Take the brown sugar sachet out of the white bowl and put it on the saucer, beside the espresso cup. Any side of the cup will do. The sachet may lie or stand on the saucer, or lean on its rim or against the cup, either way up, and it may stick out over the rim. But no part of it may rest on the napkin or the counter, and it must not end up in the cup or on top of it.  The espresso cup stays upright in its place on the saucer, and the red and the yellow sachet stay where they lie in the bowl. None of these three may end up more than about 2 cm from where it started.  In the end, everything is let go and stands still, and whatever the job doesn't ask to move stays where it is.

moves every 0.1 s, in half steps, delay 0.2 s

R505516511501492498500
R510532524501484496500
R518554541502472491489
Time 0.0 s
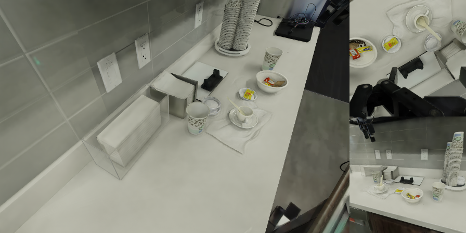C547 R604554385467593513415476454088e677502268

R521570555504464489489
R516558550504470491492
R512560553504468491493
R515560556506464490493
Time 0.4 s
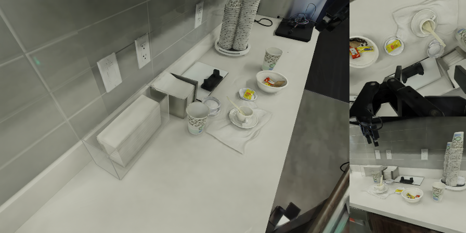C547 R607561389469594510420479444077e676501272

R514548552506466492495
R516554560506464490493
R517556564508462490493
R514548560506466490495
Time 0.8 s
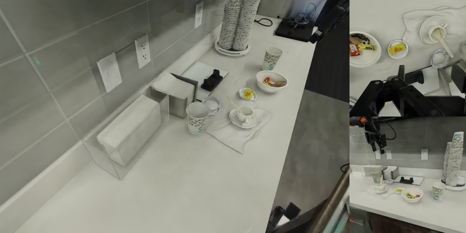C547 R609571395471596506429482432068e673498279

R517554564506464488493
R518558568507460488493
R515550564508464490495
R518556568507464488493
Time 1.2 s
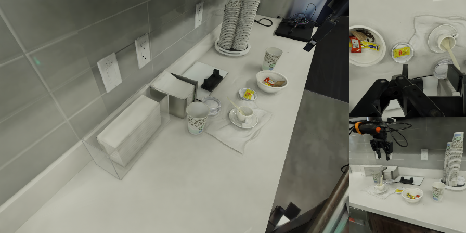C547 R612580401474597503440486421057e669497287

R518558570506462488492
R515550564506466488495
R516554568506464488493
R514558571506462490493
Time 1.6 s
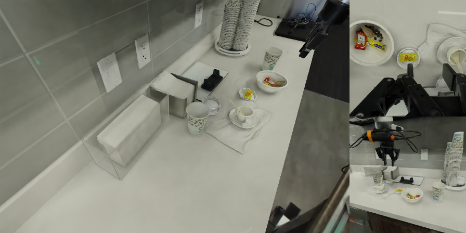C547 R616589408479598500454491411047e663496296

R511552565506466492495
R512556567504464493492
R512560569504462491492
R509552564504466493495
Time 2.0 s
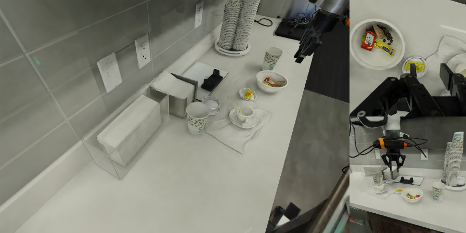C547 R619598415485599499470494405038e656497304

R510558568506464492494
R512564569506462492493
R511556563504466493495
R515562564504466493500
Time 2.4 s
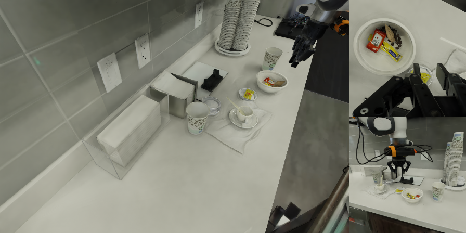C547 R621608421490599498487496401028e649499312

R515560562504466493500
R514556560504468493500
R510550553505472495500
R505540548505476497500
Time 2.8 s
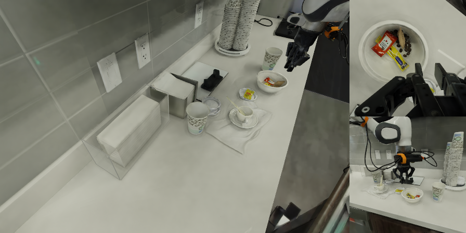C547 R624617427495600497503498400025e643503320

R502532543506480499500
R500524537504484499500
R499516531504486501500
R497512530504488501500
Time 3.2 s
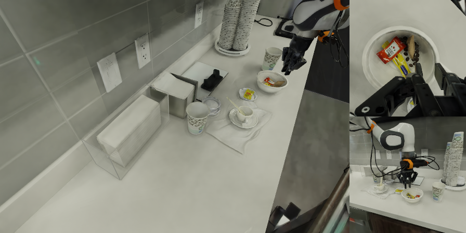C547 R626625431499600498514498401025e638506326

R496512528504490501500
R496512528502490501500
R498512527502490501500
R498510525502492501500
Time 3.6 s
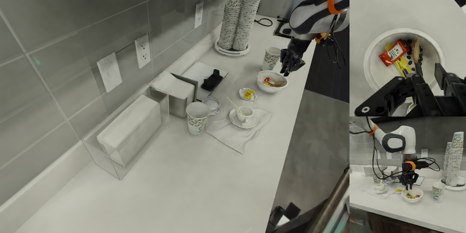C547 R626627433501600498519498402025e637508328

R495506524503494503500
R495502522503496503500
R492498520503496505500
R494496518503498505500
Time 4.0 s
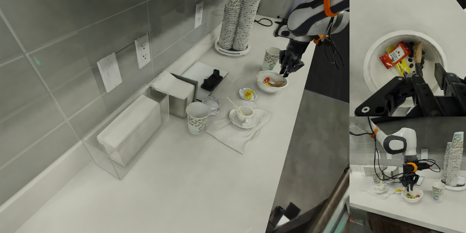C547 R627629434502600498522498403025e636509329

R494496518503498505500
R493496516
R495496514
R496498509
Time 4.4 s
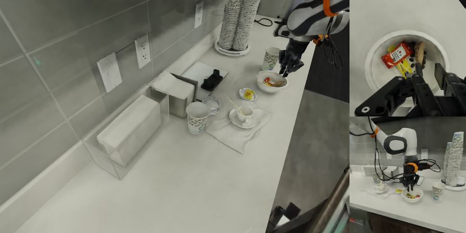C547 R627629435501600499523498403025e636509330

R497500505
hold
hold
hold
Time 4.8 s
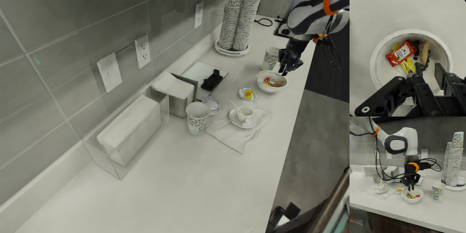C547 R626629436500600500524500403025e636509331

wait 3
R501516498
R503534495500498500500
R504552493
R504560491
R506558488
R504548489
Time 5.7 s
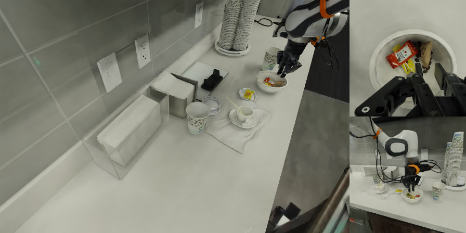C547 R626633437500600500524500403025e635511332

R502536491
R502528491
R502522491
R502516491
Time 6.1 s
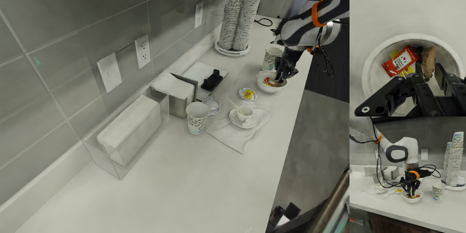C547 R627640437500600499524499403025e633513335

R502516489
R500518490
R500520490
R502516489
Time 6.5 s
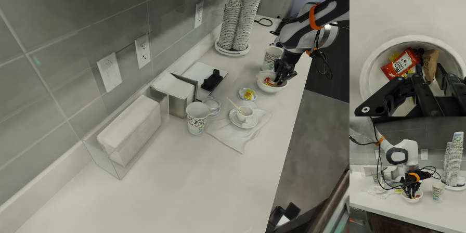C547 R627643437500600500524500403025e633514336

R502510489
R502504489
R502502489
R500500490
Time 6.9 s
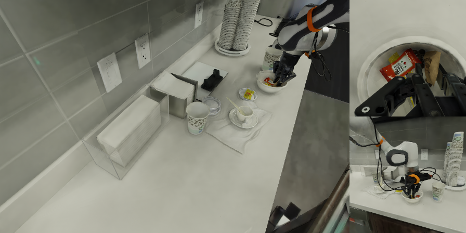C547 R627645437500600499524499403025e632515337

R500500490
R500500490
R500498490
R500496492
R501494494
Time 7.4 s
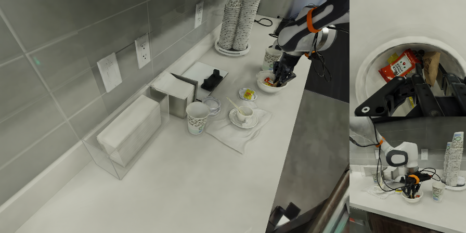C547 R627645436500600500525499403025e632515337

R499494496
R499494496
R500496498
hold
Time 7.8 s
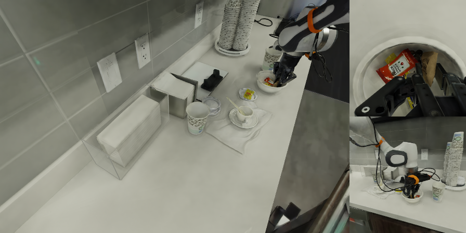C547 R627645436500600500525500403025e633515337

hold
hold
hold
R500502502500500498476
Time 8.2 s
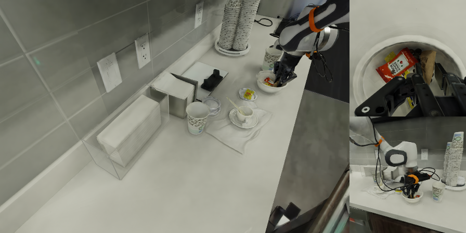C547 R627644435499600500525500403025e633514336

R500502502500500498476
R500502502500500498480
R500502502500500498490
R500502502500500498494
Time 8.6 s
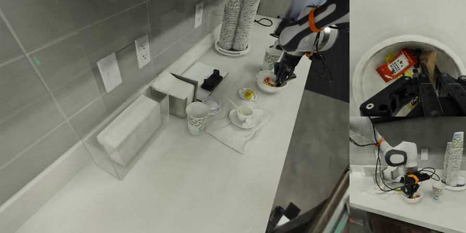C547 R627645435499600500525500403009e633514336

R500502502500500498495
hold
hold
hold
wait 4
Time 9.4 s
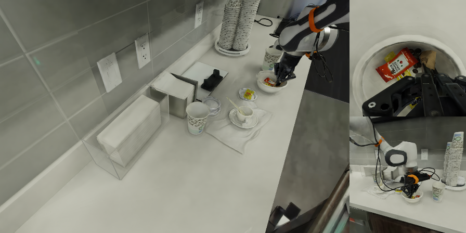C547 R627645435500600500525500403004e633514336

hold
hold
hold
hold
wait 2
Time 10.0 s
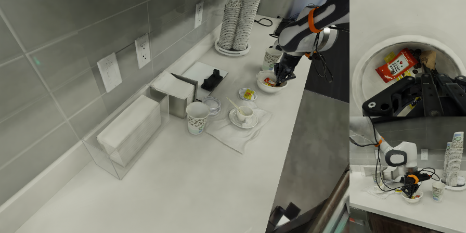C547 R627645435500600500525500403004e633514337

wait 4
R502480500
R502460500
R501430498498502500496
R499404496499504502496
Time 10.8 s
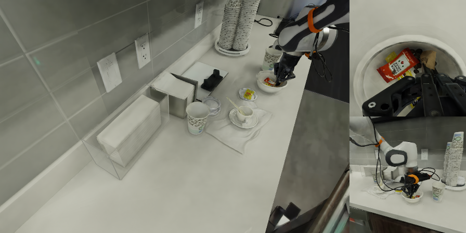C547 R627644436501600499525499403004e633514336

R496384491489516507496
R494376485481526508496
R481394472476534510496
R467416465474538510496
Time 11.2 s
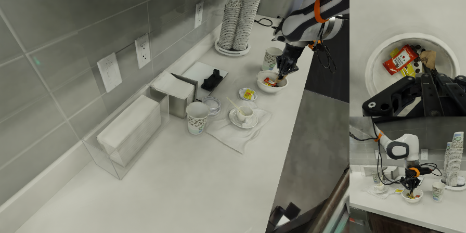C547 R627634436501600496520496402004e634512334

R445450449474540510496
R429476441474540510496
R437490449479530509496
R430494447480530511496
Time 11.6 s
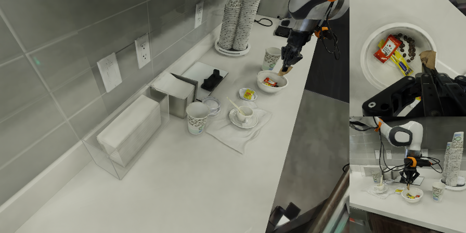C547 R623622431496599483502483401004e636510332

R425494444478532511496
R438492453482526510496
R433492450480528511496
R428490445478532511496
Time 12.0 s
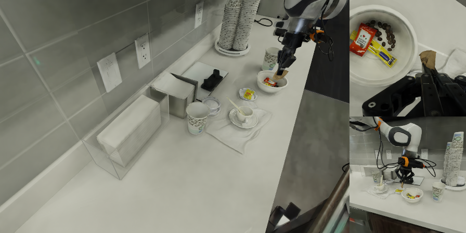C547 R614622423490596474487473405004e635510331

R438492453482528510496
R433492450482528510496
R427492443480532511496
R436494447482528510496
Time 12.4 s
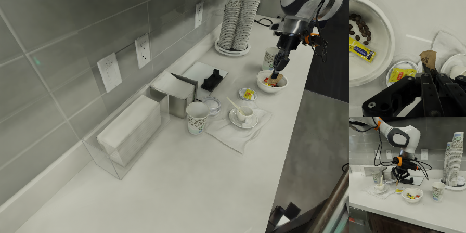C547 R605621416484593466475463411005e634510331

R435498441480530511496
R432500436478534513496
R444498445482528512496
R450508446482528510496
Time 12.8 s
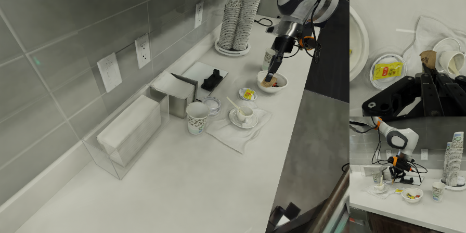C547 R596621410477589460464454419005e633510331

R455512449482528510496
R458514452482526510496
R466518459484524510496
R472520468488520509496
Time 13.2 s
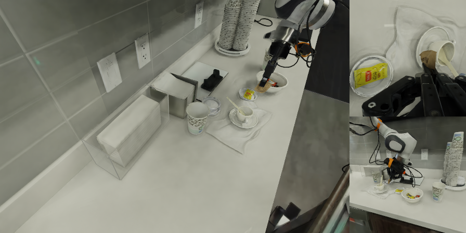C547 R589623404469584456455446429005e633510330

R478520474490518509496
R481518480492516508496
R484514485496514507496
R485514489496512507496
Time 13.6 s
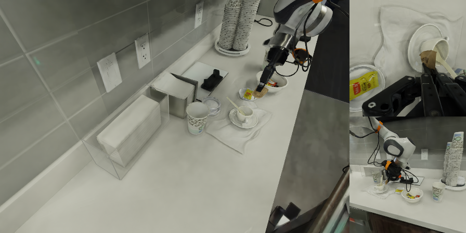C547 R586626400463580453451440437005e632511331

R486514491497512507496
R486516493497512507496
R488516494497512505496
R489512496499510504496
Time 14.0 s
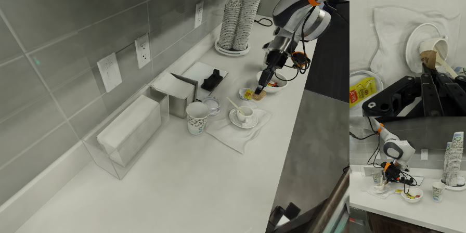C547 R585628398461578451449437441005e632511332

R491508498501508506496
R492504500501508506496
R494500501503508505496
R494500501503506505496
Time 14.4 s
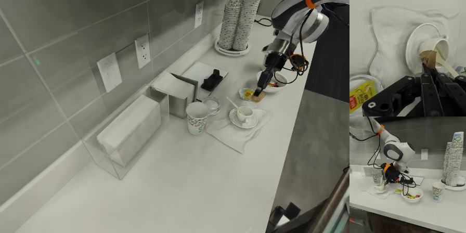C547 R584630397460577451448436443005e631512332

R494500501503506505496
R495498497501506506496
R499496496
R501494496
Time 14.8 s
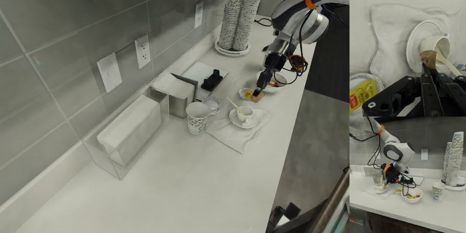C547 R583631398458577452447436444005e631512333

R501492496
R499492496
R500496498
hold
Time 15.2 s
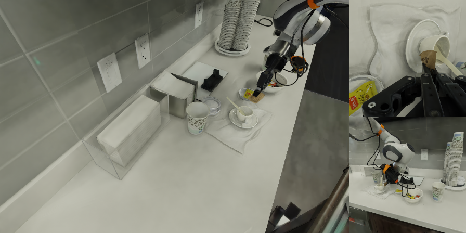C547 R583631397456576453447435445005e632511332

hold
R500504502
R500504502
hold
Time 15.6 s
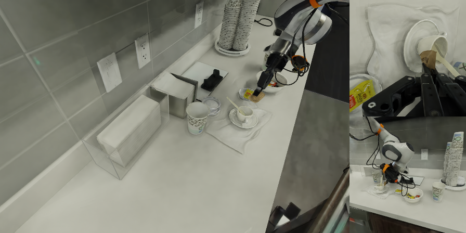C547 R583630397456576453448435444005e633511332

hold
hold
hold
hold
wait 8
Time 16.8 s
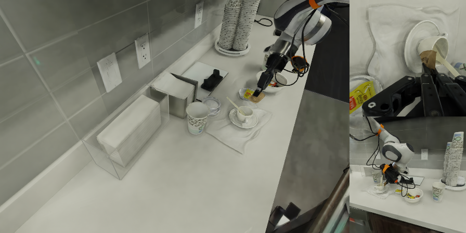C547 R583630397456576453448435444005e632511332

R493514497
R488530491
R484542483
R480548478
R482546475
R487532478
R489522480
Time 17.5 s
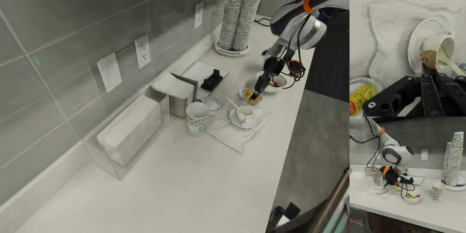C547 R581635396456576453448435444005e631513333

R492516481
R492514481
R491516479
R494514481
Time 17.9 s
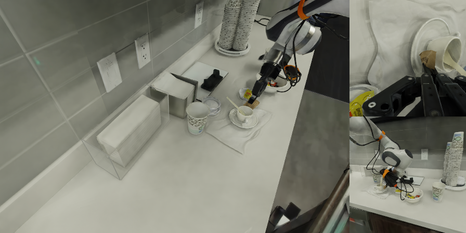C547 R580639395456576453448435444004e629514334

R494514481
R494516481
R494512481
R496510482
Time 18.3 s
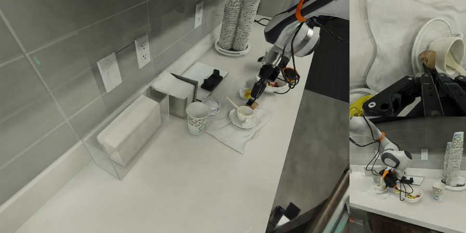C547 R579641394456576453448435444004e629515335

R496506484
R499502486
R499500486
R499500486
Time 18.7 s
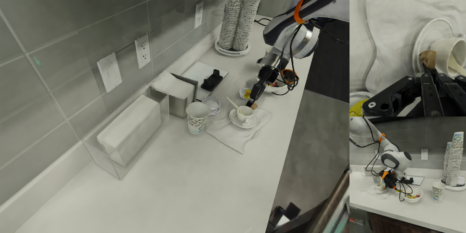C547 R578642394456576453448435444004e628515335

R499500488
R500498490
R501494494
R501492496
R501494498
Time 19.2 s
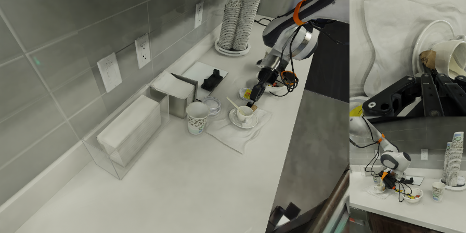C547 R578643392456576452448435444004e628515335

R500494498
hold
hold
hold
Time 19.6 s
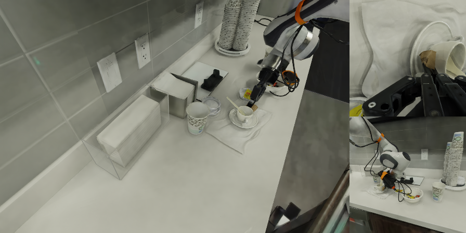C547 R578642392456576453448435444004e628514334

hold
hold
R500502502500500498515
R500502502500500498515
R500502502500500498513
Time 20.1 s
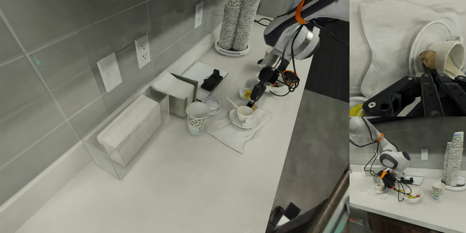C547 R578642392456576453448435444005e628514334

R503500503
R506492507
R511484512
R519468520
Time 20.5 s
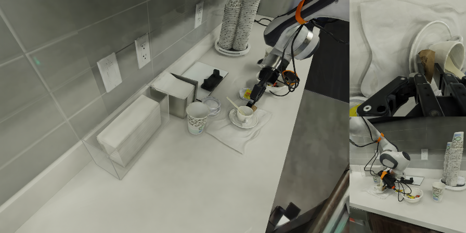C547 R578642392456576453448435444020e629514334

R527452529
R532428533500498498516
R534408533498498499516
R534394531496500499528
R531388528495500497519
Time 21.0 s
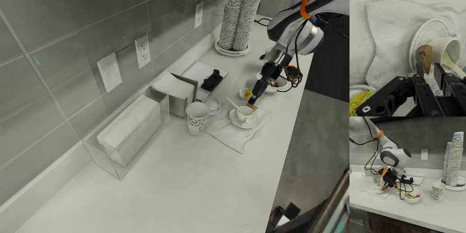C547 R580637395456577454448436443028e631512332

R530398522495500497526
R527410518495500497520
R521440511495498497510
R516466507493498496500
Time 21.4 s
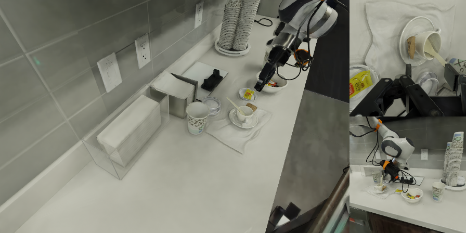C547 R584622399455577455448436443056e635509329

R513486503493498496500
R513496501493498496500
R513498501495498495500
R511498504495498495500
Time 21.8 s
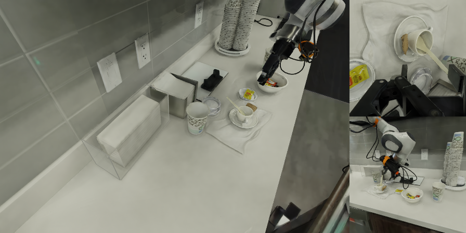C547 R584617400454577455449436443062e637507327

R510498506495500495500
R506498507
R504502507
R501504504
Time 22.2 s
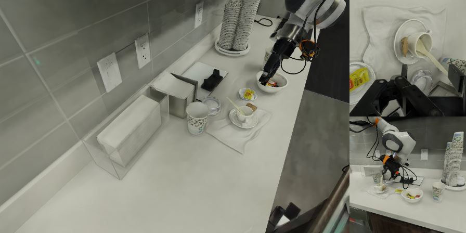C547 R586616400456577453448436444062e637507328

hold
hold
hold
hold
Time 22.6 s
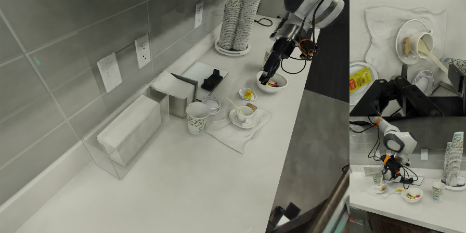C547 R586617400457577453447436444062e636508329

R498496499
hold
hold
hold
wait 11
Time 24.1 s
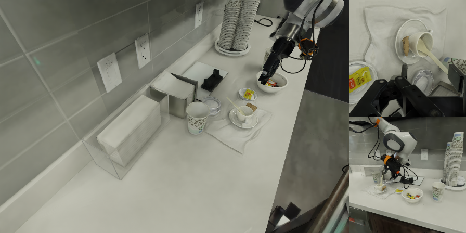C547 R586616400457577453447436444062e636508329

hold
hold
hold
hold
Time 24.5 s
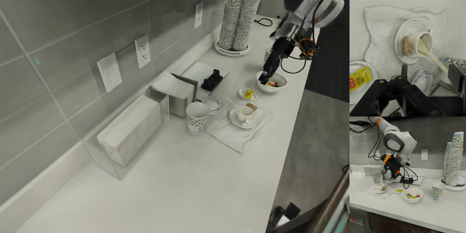C547 R586616400457577453447436444062e636508329

hold
hold
hold
hold
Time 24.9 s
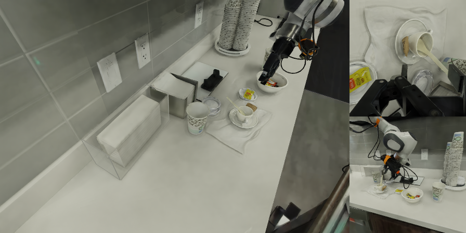C547 R586616400457577453447436444062e636508329

hold
hold
hold
